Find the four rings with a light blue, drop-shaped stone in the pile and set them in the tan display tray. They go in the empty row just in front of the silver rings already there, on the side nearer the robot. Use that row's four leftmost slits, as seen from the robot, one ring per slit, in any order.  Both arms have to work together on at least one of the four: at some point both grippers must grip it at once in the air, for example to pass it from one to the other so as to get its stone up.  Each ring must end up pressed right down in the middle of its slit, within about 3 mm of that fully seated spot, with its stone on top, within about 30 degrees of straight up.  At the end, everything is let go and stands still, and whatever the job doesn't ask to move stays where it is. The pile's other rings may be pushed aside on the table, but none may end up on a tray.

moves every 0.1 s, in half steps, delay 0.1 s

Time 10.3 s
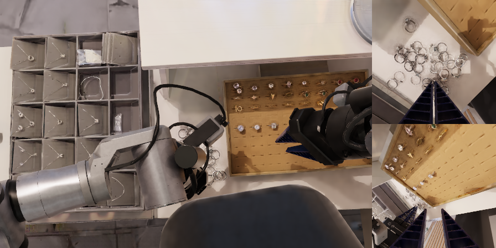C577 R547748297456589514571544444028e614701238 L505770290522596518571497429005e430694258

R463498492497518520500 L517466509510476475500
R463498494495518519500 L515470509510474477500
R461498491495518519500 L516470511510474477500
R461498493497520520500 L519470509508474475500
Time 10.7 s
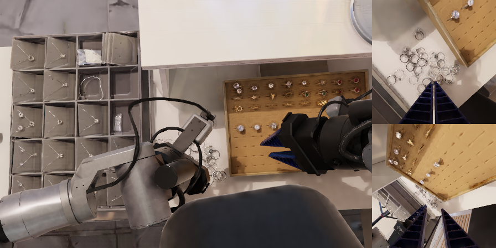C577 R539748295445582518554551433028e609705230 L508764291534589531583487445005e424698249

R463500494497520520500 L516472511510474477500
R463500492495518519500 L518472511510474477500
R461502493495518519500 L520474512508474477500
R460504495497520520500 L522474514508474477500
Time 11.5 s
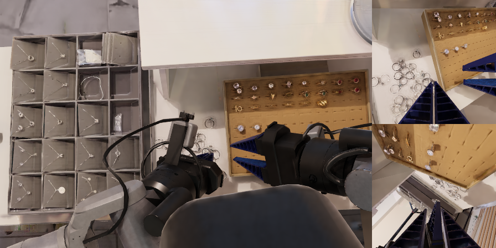C577 R524750293432567529522557421028e597710214 L516756294544572554590465474005e426707232

R481510505498512510500 L511492516506484487500
R480512501496510511500 L514494515506484487500
R488508500497506508500e501496492 L504498511503490492500
R491506503e510496502 L501496508
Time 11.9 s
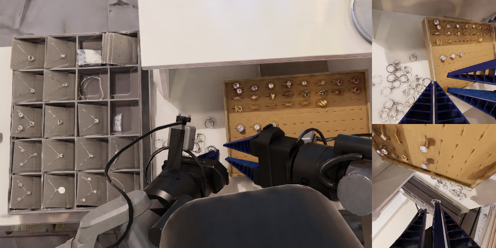C577 R521751294430564533513557419028e594710212 L519755296544567559589459480005e428710227

R492508501 L496498510
R489508504 L497498508
R489508504 L497496508
R491506505 L497496506
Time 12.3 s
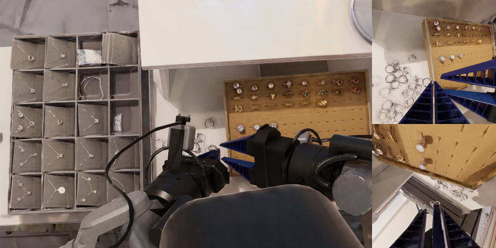C577 R520753295430563533513556418028e595710213 L519755296544567560589458481005e428710227

R491504503e509498506 L497498504
R495502503e511496506
hold
hold
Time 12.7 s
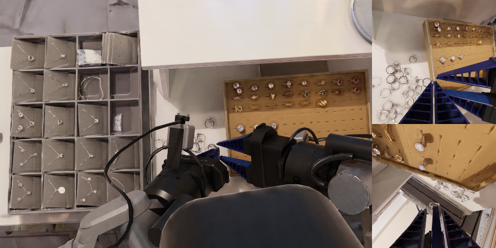C577 R519754295430563533512556418028e596710214 L518755297544567560589458481005e428710227

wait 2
R494502501499498508500
R489504502495494515500
R495510505493492517500
R497510508496494513500
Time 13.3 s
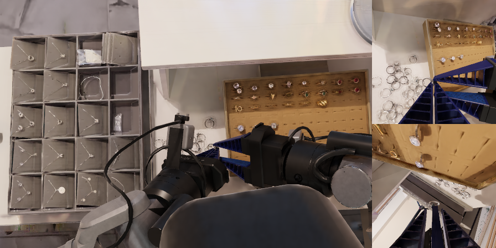C577 R517754295424558529511556418028e596711216 L518755297544566560589458481005e428710227

R499510506497498506500
R495506505
R495502503500500500494
R496500499500500500494
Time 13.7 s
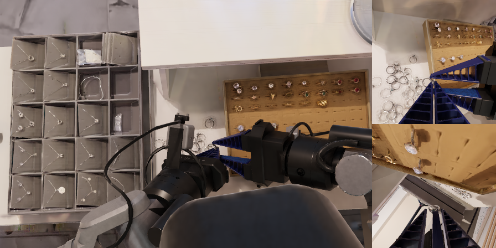C577 R516755296421555527510555417027e596711219 L518755297544566560589458481005e428710227

R498500500500502500487
R498500500500502500487
R498498500500500502490
R498498500500500502491
